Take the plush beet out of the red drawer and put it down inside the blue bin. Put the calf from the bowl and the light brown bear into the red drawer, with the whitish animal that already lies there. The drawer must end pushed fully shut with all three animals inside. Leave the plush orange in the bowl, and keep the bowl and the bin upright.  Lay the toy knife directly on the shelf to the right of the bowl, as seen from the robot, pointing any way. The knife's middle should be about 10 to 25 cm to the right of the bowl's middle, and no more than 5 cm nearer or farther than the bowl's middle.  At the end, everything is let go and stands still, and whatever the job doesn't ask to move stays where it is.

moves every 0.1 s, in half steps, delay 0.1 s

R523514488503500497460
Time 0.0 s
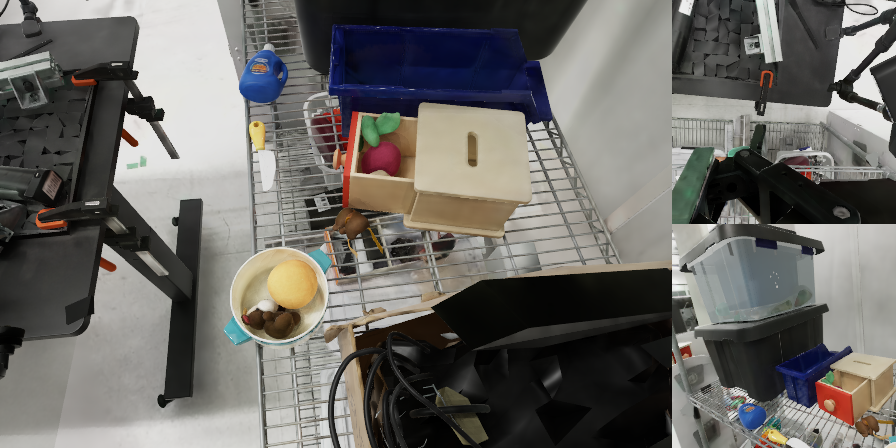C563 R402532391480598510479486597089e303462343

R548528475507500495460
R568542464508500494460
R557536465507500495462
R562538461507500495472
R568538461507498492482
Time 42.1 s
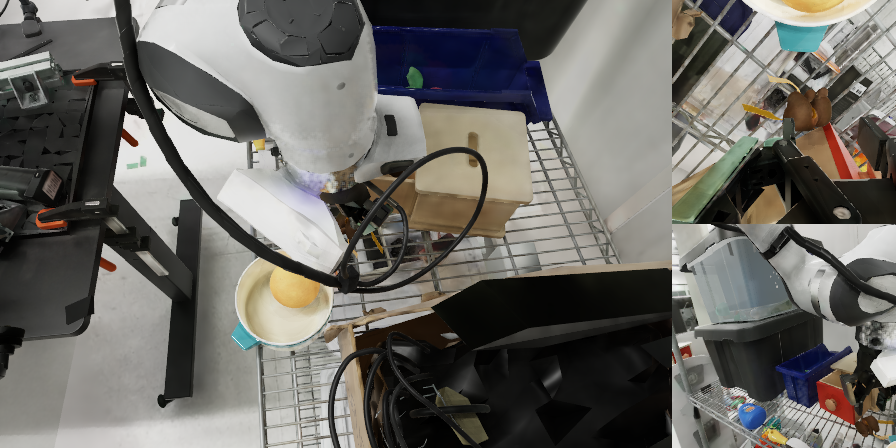C563 R504626318508598517422496563051e401499334

R500496503
R497496503
R497498503
R496498502
R496498502
R496498502
R496498502
R496498502
R502526507500506497514
R505548510500508497514
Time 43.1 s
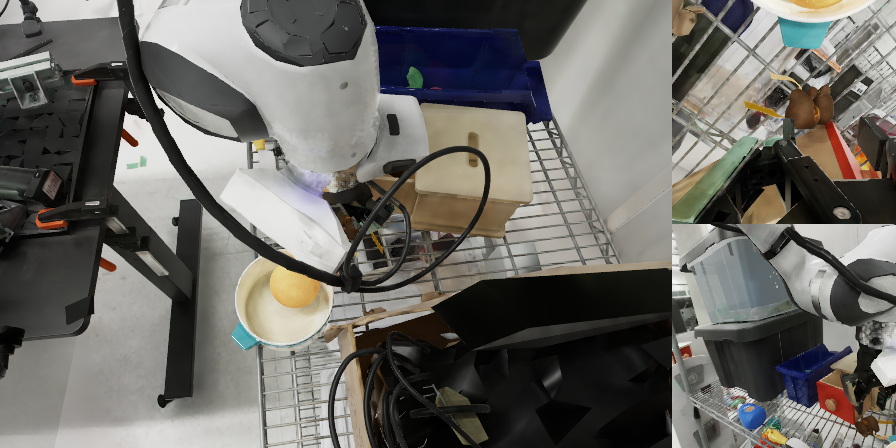C563 R504626319509598517422496563052e401500334

R508564512497510497511
R512570510497508497500
R516564509497506497500
R520552507497506497500
R526540504495506496500
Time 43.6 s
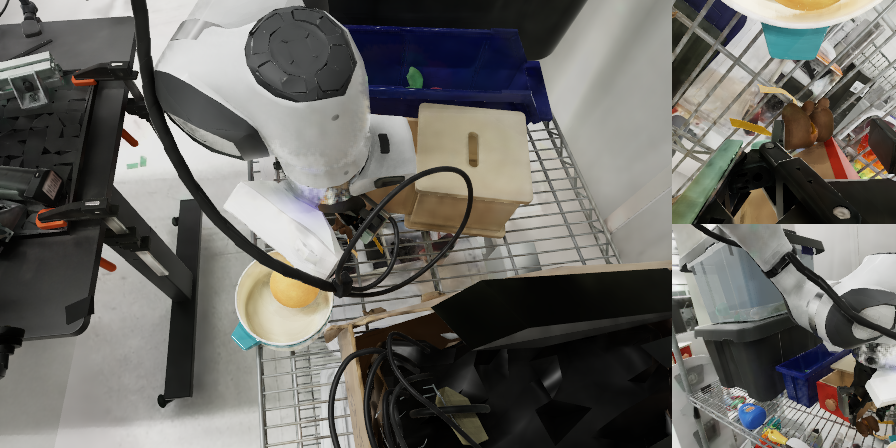C563 R503635321508598518423495564065e403504334

R527528502495506496500
R527524502497506495500
R524524502498506496500
R524526502497506497500
R521528503497506497500
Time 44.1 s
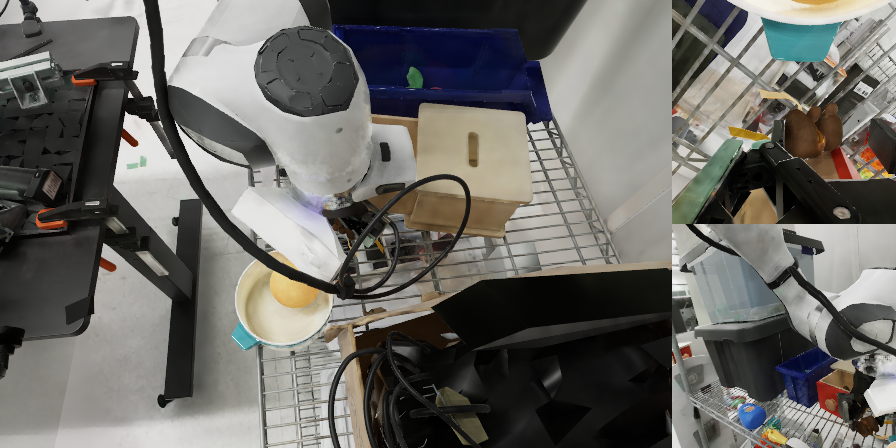C563 R504639321509598517423496564065e405507334

R521526503497506497500
R520520501497506497500
R521514500497506497500
R521510500497506497500
R518508500497504497500
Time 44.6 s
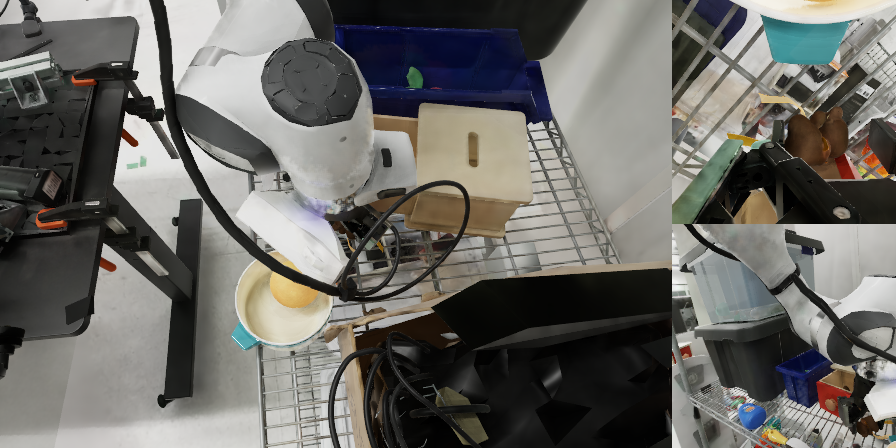C563 R505642322509598518424495564065e406509334

R516510500497504497500
R513510500
R508508499
R505504497
R501500496
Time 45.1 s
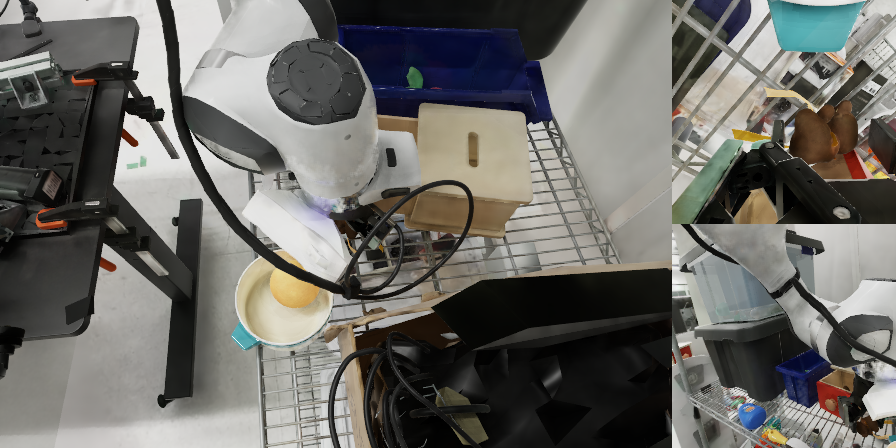C563 R507643322510598517425497566065e406511334

R500498494
R497498495
R497498495
R497498497
R497498497
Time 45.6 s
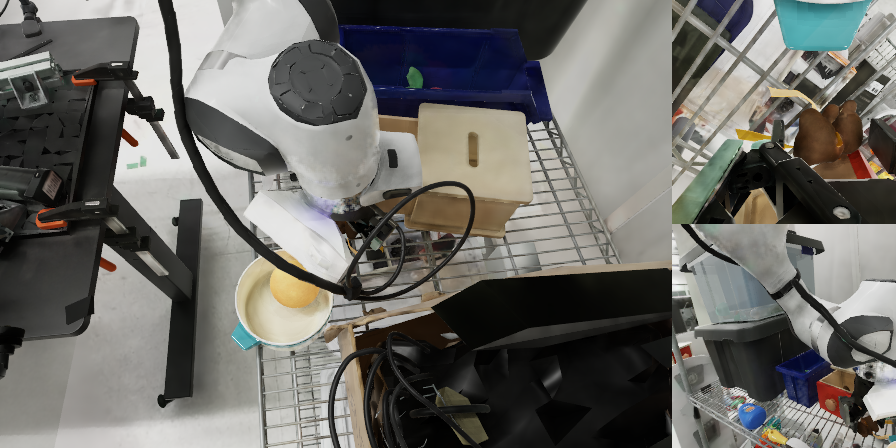C563 R508643322511598516425497566065e407511334

hold
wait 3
R497498500500500500460
R497498500500500500460
R497498500500500500460
R497498500500500500460
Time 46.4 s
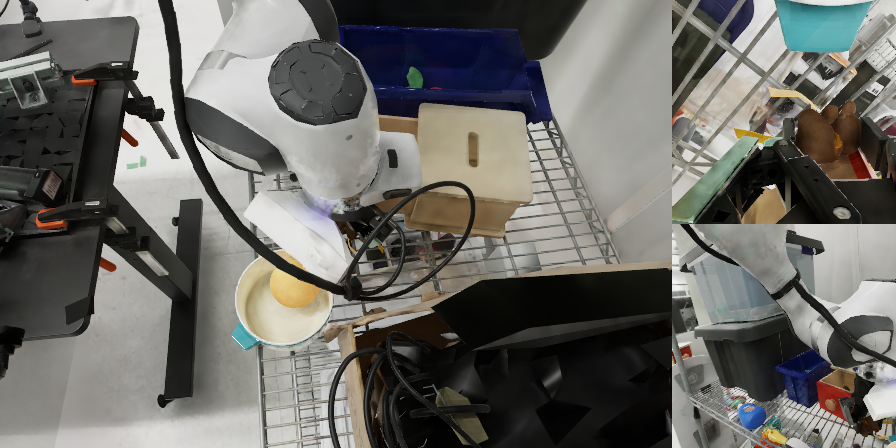C563 R508643322511598516425497566046e407511334

R497498500500500500460
R497498500500500500460
R497498500500500500460
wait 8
R493480496499506502490
R490460494500510503490
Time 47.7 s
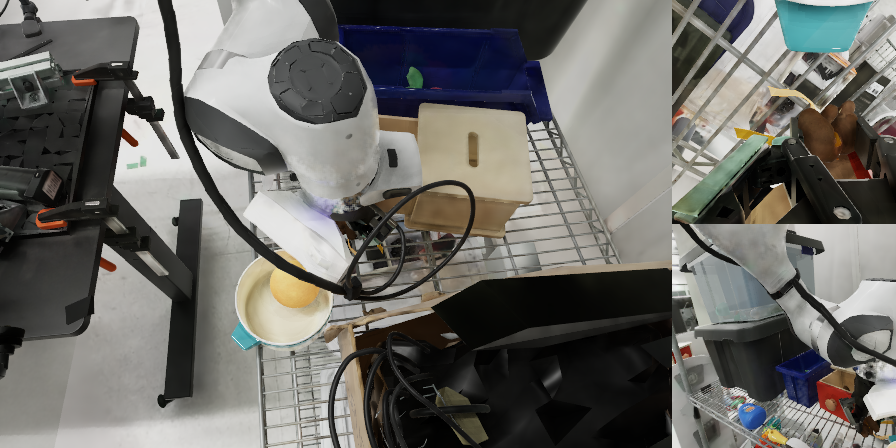C563 R507643322511598516425497566041e406510335

R484422488499520504490
R476392485500526506490
R471366491501534508490
R467350501501540511490
R476376516502544513490
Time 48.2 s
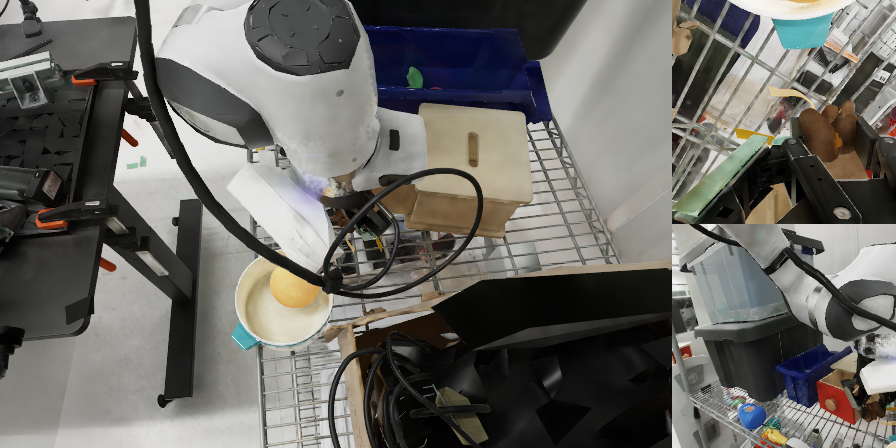C563 R507628318513598513436498577041e402501336

R484408528502548513490
R493448533504550511490
R499476531501550511490
R505490531502550510490
R511492530502550510490
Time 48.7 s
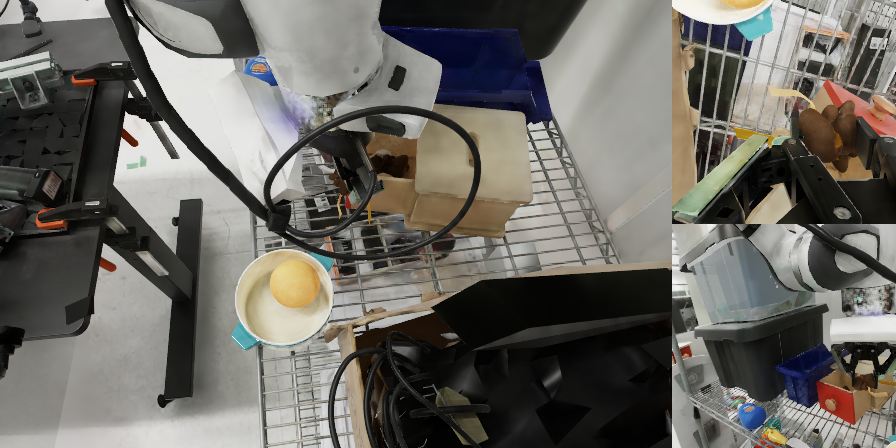C563 R506612322512599510463495593041e397491342

R518490534501550508490
R524490537501552508490
R531490540502552507490
R539492541503552508490
R544494541503550508490
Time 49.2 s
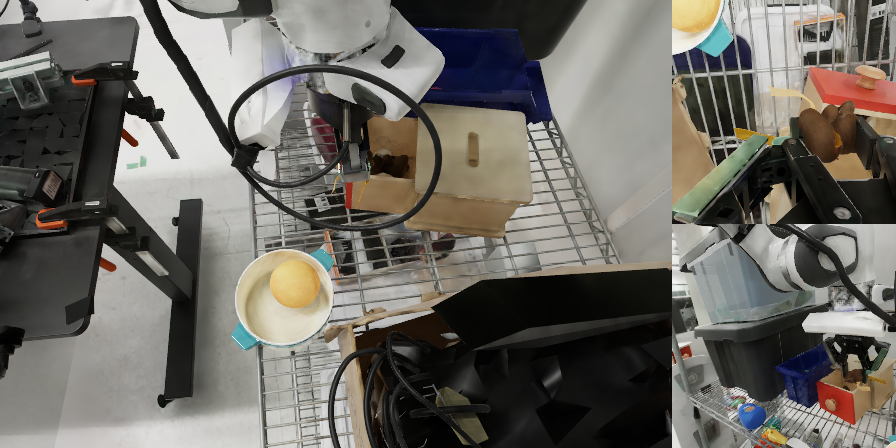C563 R508610328512599506496494600041e397491348

R547500540502550507490
R550506540501550508490
R551510542501550508490
R551512542501550508490
R550512540502550507490
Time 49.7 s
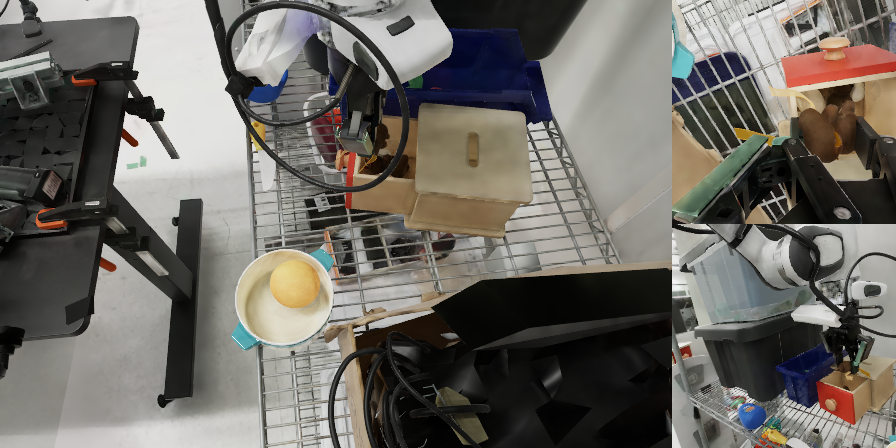C563 R513607334511599503529494596041e399494353

R545516536502550507490
R541520532502550507490
R536548531502536507490
R532572530502520504490
R528588529503508503490
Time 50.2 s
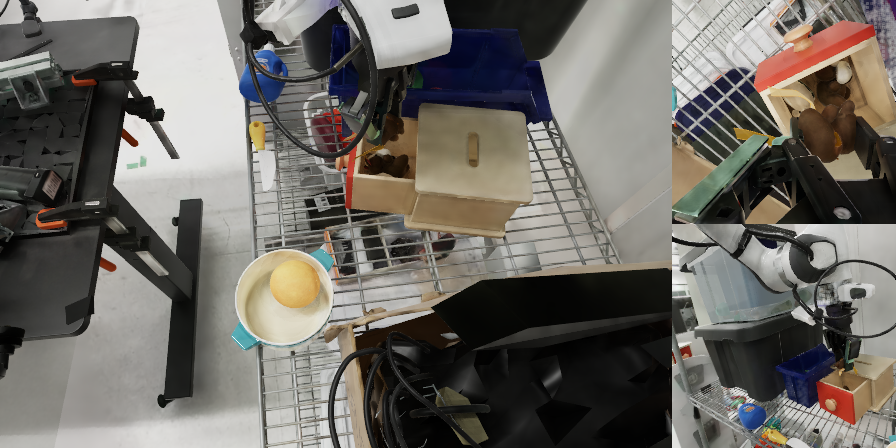C563 R517609338509600500556496583041e402499357

R526576525
R527566521
R528556519
R528550519
R527544521
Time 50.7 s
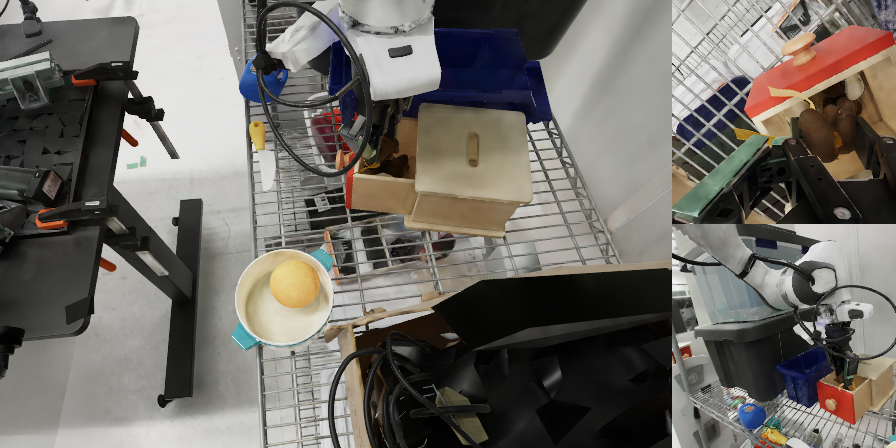C563 R517620339507600498558498582041e405506358

R527542521506500500490
R526538522507500498490
R526536522507500498490
R524536521507500498490
R524536521507500498490
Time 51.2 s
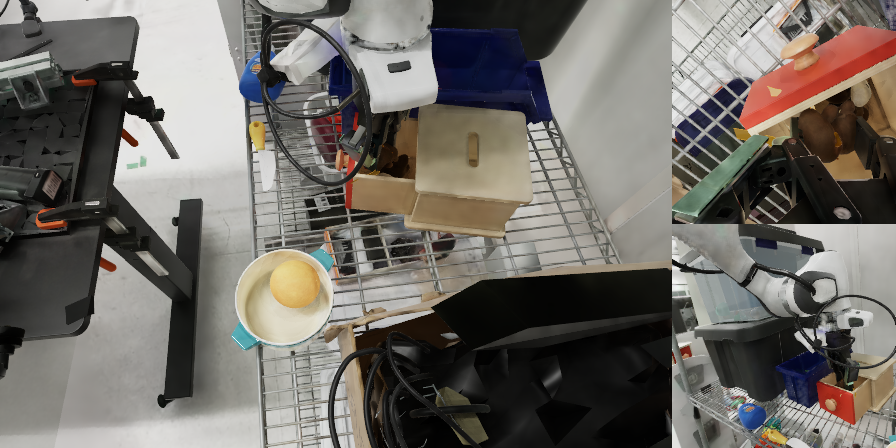C563 R517624339506600498558498581041e406509358

R526534519507500498490
R526530519508500497490
R526524519508500497490
R524520521508500497490
R524518521507498498490
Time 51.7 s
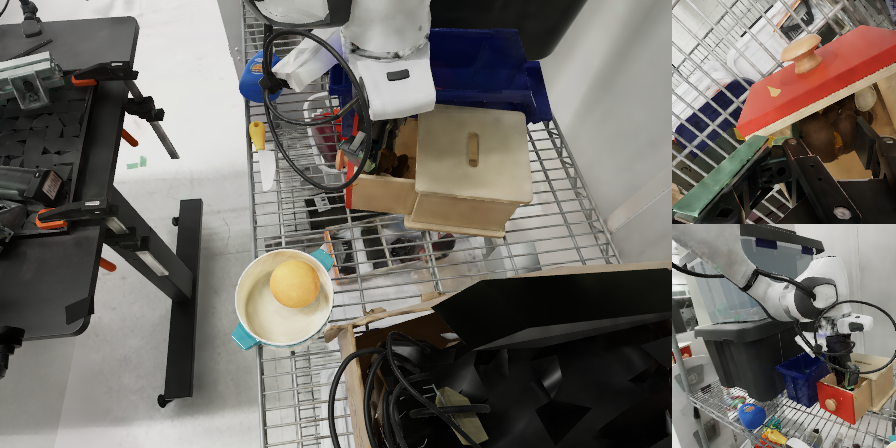C563 R517627339506600497558499581041e407511358

R524518521507498498490
R523518520507498498490
R521516518507498498490
R519508511
R516498506
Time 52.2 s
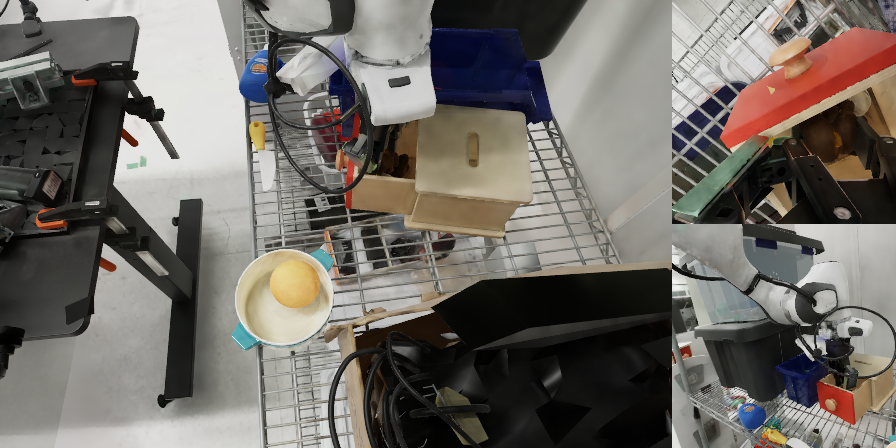C563 R519630341507600499559497581041e407513358

R510492503
R503490503
R495494503
R493496502
R492498501
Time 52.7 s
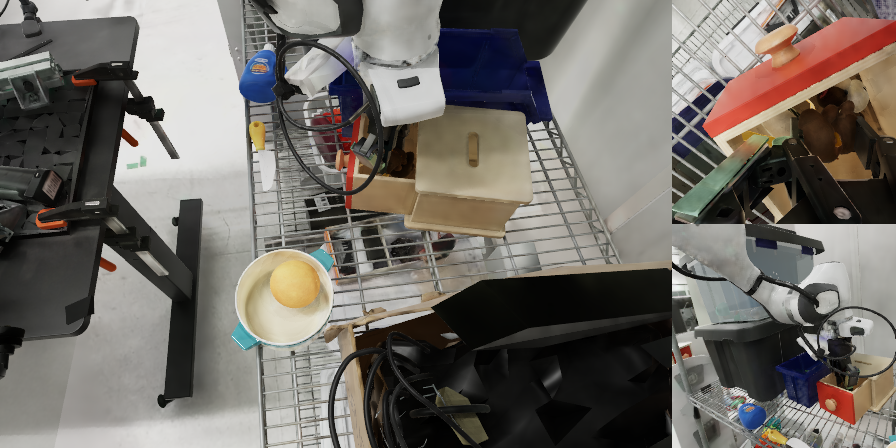C563 R521629341508600500558495582041e408515357

R493498502
R494498500
R494498500
R496496499
R496496499
R496496499
R496496499
R496496499
R496496499
R496498499
R496498499
R496498499
R496500499
hold
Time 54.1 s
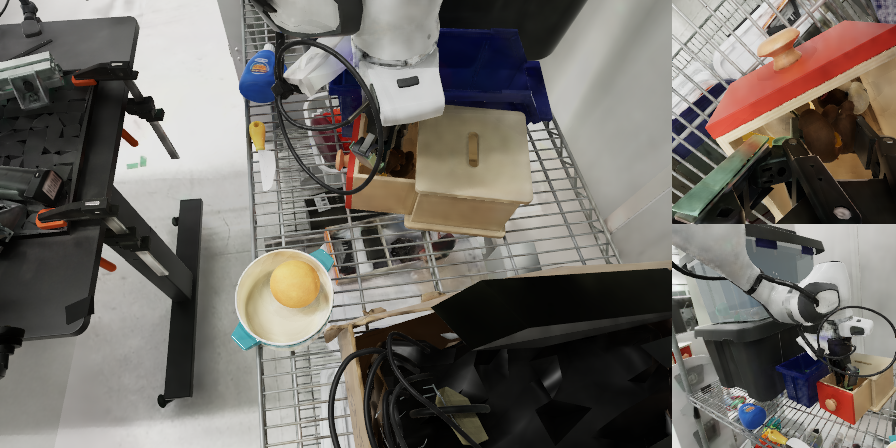C563 R521629341507600501557495582041e408515357

hold
hold
hold
hold
R502500501500500500514
R502500501500500500511
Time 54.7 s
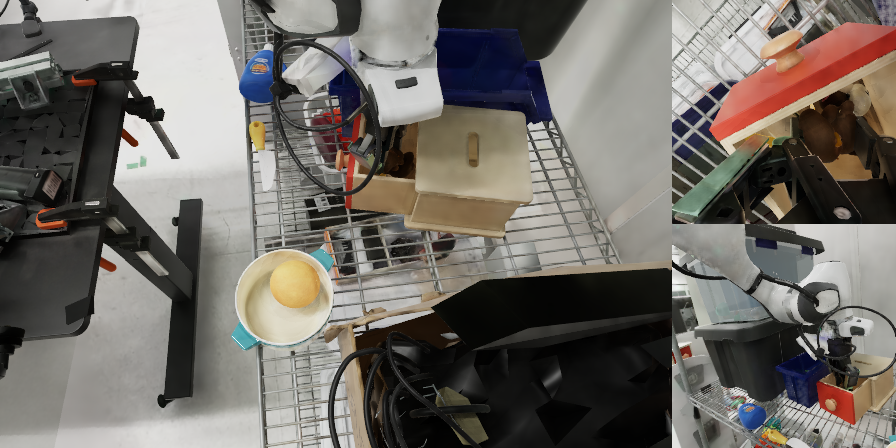C563 R520629341507600501558495582040e408514357

R502500501500500500511
hold
hold
hold
hold
